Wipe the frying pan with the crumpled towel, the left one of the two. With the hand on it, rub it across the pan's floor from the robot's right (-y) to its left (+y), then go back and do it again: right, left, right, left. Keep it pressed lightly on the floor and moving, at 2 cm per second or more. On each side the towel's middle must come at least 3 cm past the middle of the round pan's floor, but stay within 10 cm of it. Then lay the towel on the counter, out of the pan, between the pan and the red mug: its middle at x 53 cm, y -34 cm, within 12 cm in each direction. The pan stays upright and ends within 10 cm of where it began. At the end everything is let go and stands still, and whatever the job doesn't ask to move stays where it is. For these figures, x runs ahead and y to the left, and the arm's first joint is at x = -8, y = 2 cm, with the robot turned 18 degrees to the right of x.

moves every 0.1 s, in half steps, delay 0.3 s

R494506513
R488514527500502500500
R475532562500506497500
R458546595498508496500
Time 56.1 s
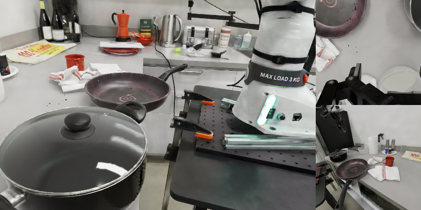C527 R455503387483599503489501401088e579403373

R442564631498514493500
R430576652498516490500
R421584663497520487500
R415588663497520487500
R412590663497522487500
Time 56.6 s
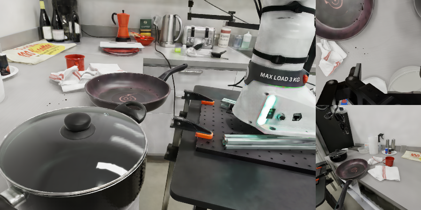C527 R452509400486599502482500402088e571403376

R412590661497522487500
R414596658497520487500
R417600652496520486500
R425606635495516488500
R431608622495514488500
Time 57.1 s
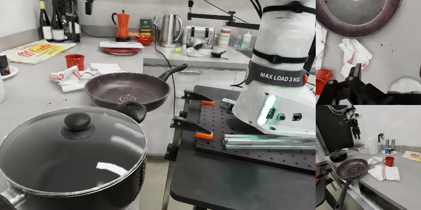C527 R441524429493600502467500406088e546409387

R442602592494508492500
R452592572494504495500
R463570545495500496500
R474548528
R481524513
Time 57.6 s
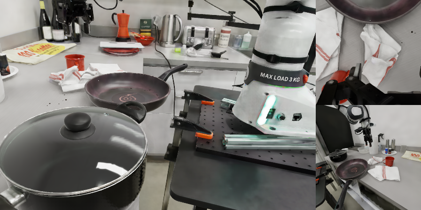C527 R431543453499600502457501410088e525423399

R488508505
R493498502
R496496499
hold
hold
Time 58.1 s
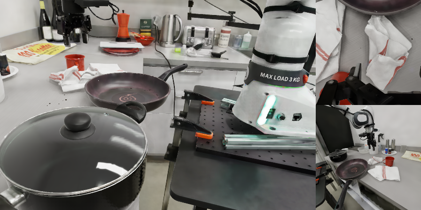C527 R427551458501600502457502410088e518430403

hold
hold
hold
hold
hold
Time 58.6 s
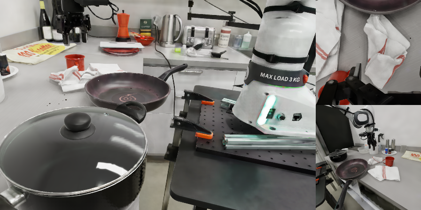C527 R426551458500600500457500410088e518431403

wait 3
R497512500
R496526502
R492560504
R486588507
R481614510
R477630512
R477628512
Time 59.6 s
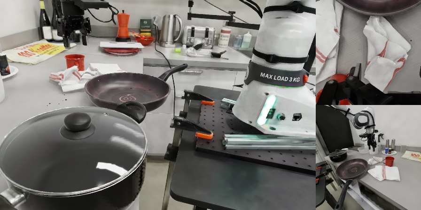C527 R427555457502600499457500410088e516433404

R478620511502502507500
R478602511502502507500
R480586509502500507500
R481566508502500507500
R482554506502500507500
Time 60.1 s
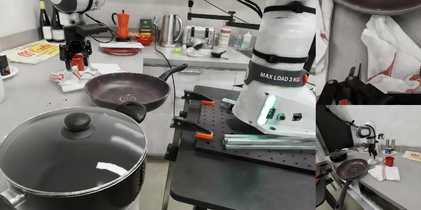C527 R426577458503600499457501410088e509445407

R485538506499500507500
R485528506499502507500
R486516504499502507500
R486508504501502508500
R487504503501500508460
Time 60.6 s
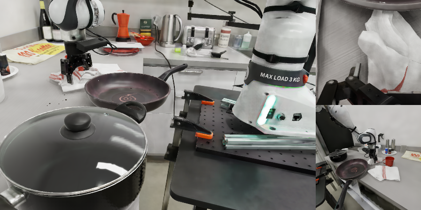C527 R426588458504600500457501410088e505453409

R487502503499500507460
R490504502499500507460
R492504501499502507460
R492504501501502506460
R496504499500500503460
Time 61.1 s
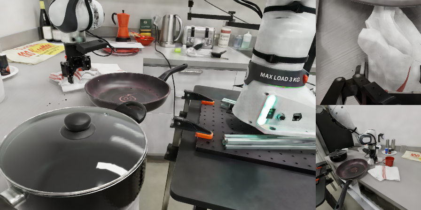C527 R425590459503600500457501410069e505454409

R500502497499500502460
R503502497500500500460
R503502497500500500460
R503502497500500500460
R503502497
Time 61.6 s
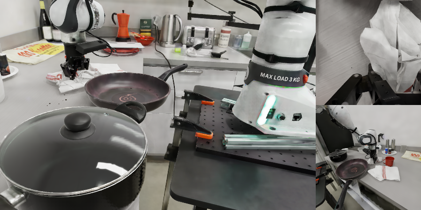C527 R424590459500600500457500410041e505454410

R503502497
R504502498
R504502498
R504500498
R504500498
R504500498
R504500498
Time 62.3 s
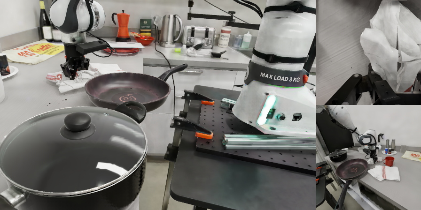C527 R424590459500600500457500410041e505454411

R504500498
R504500498
R504500498
R504500498
R504500498
R504500498
R504500498
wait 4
R504484498
R505468497
R508428496
R508388499
R514340499
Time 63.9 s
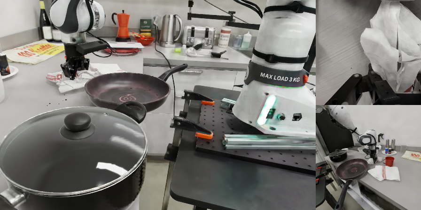C527 R424590459500600500457500410041e505453410

R524306496500498497490
R556296489500494497490
R585302485501488496490
R630338477501484496490
R662370470504482495490
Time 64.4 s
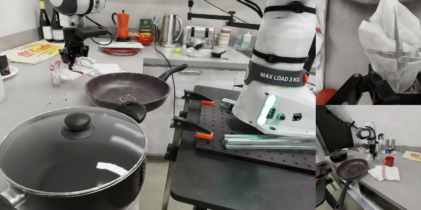C527 R424573458499600499457499410041e511443408

R687416465504482495490
R697446462504480498490
R688488463504480501490
R679518468506480502490
R647558476506482502490
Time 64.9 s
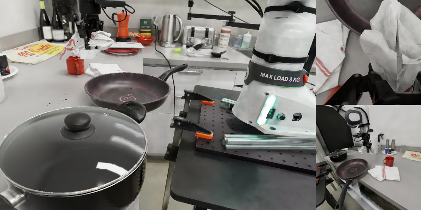C527 R442551454501600498464498407040e526422402

R616588484507484504490
R571604496506490505490
R535614508505494504490
R504608517505498504490
R484604523
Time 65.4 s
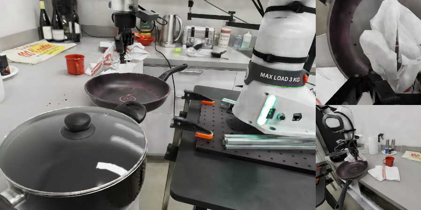C527 R476561445502600498476498403040e539413398

R474588525
R469574529
R465552530
R463536532
R463518532
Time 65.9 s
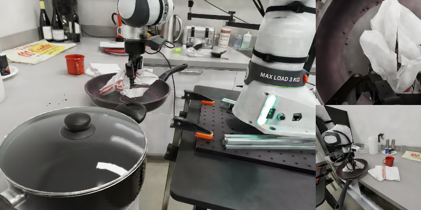C527 R484581443503600499478499402040e531421405

R466510526
R468508523
R468506523
R468506523
R473506520
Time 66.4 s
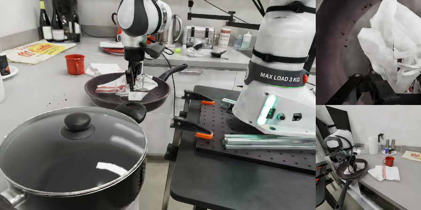C527 R483586444502600499478500402039e527425408

R482504516
R490500512
R496498507
hold
R504498498
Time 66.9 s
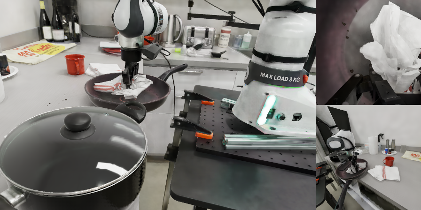C527 R479587446500600500477500403039e525427409

R504498498
R504498498
R504498498
R504498498
R504498498
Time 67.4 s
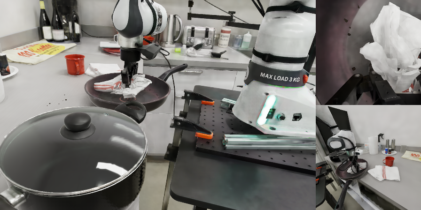C527 R479587447500600500477500403039e525427409

R504498498
R504498498
R504498498
R504498498
R504498498
R504498498
R504498498
R504498498
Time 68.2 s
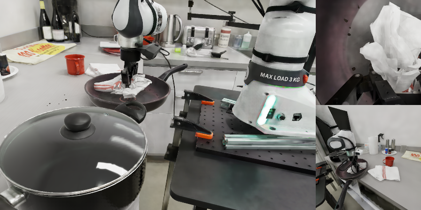C527 R479588447500600500477500403039e525427409

R504496498
R504496498
R501496498
R501496498
hold
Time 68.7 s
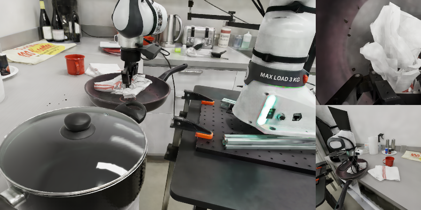C527 R479588447500600500477500403039e525427409

hold
hold
hold
hold
hold
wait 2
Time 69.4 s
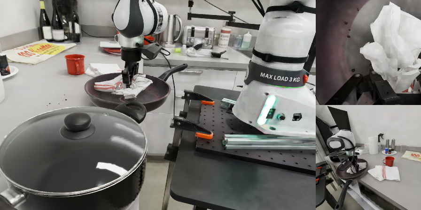C527 R479587446500600500477500403039e525427409

hold
hold
hold
hold
hold
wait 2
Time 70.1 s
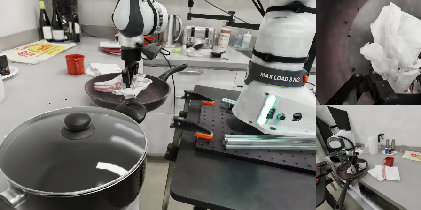C527 R479587446500600500477500403039e525427409

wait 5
R500502513
R498504527
R501508537
R503512544
R506518543
R505524541
R506526534
R504528529
R505526522
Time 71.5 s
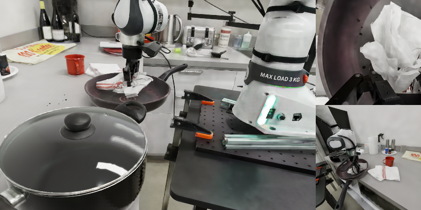C527 R480586452500600501477501403038e526427410

R505526519
R510524510
R515522504
R519522487
R523522472
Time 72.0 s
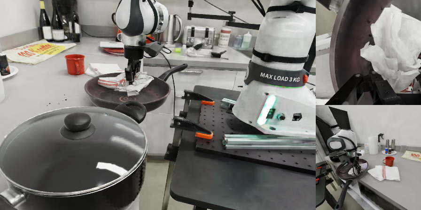C527 R481587455500600501478501403038e526428412

R525522451
R527518432
R527518408
R528518391
R523518381
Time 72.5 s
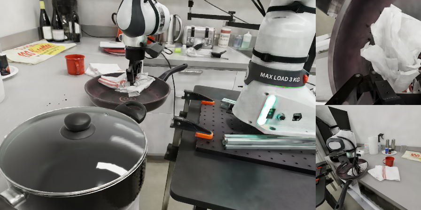C527 R482588453500600501478501402038e526428412

R519518379
R516516383
R512514388
R509514401496506499490
R506516411
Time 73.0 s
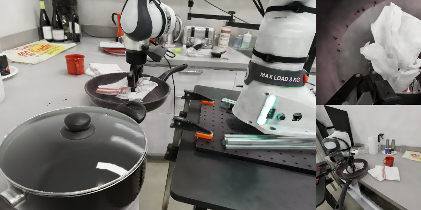C527 R485588439500600501480501402038e526425406

R499514432
R495514447
R491514467
R488516480
R486516501
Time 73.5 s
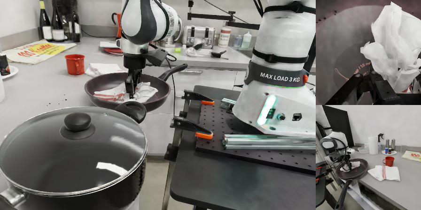C527 R484588425500600500480500402038e525423401

R482516519
R477518541
R475522562
R477524582
R482528594
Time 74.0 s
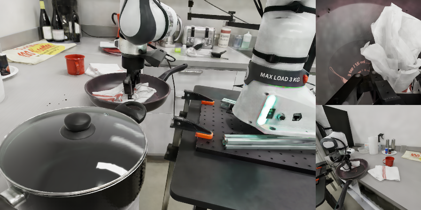C527 R483588424500600500480500402038e524423400

R487528601
R491530602
R495534597
R498534594
R502532582
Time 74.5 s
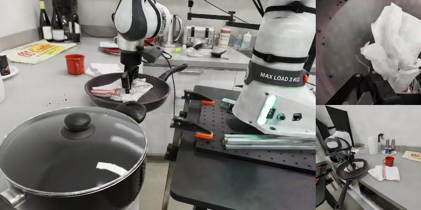C527 R480588438499600500477500403038e524426405

R506530575
R510528557
R514530545
R518530525
R520530511
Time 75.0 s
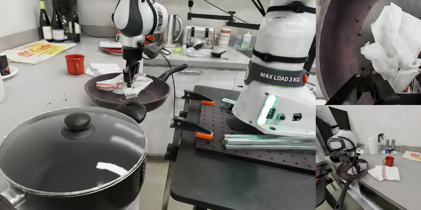C527 R480588452499600500477500403037e526428411

R522528489
R526528475
R529526452
R533524429
R535522404
